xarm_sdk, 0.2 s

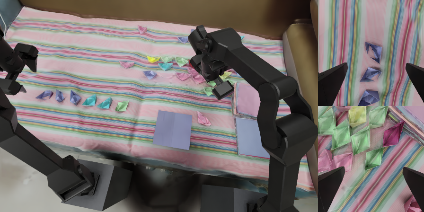R 430 -97 76, 21 -27 -94, -80 -60 -1, 86. L 296 571 118, -3 19 -98, 99 10 -1, 86. Camera 52 45 600, 42 7 -91, 17 -99 0
right.set_servo_cartesian([429.7, -97.0, 76.4, -179.4, -19.9, -53.2])
right.set_gripper_position(850)
left.set_servo_cartesian([296.4, 571.4, 118.2, -179.7, -11.2, 95.9])
left.set_gripper_position(850)

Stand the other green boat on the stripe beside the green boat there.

right.set_servo_cartesian([430.3, -97.8, 75.8, -179.4, -19.9, -53.2])
right.set_gripper_position(841)
left.set_servo_cartesian([296.5, 571.5, 118.4, -179.7, -11.2, 95.9])
left.set_gripper_position(845)
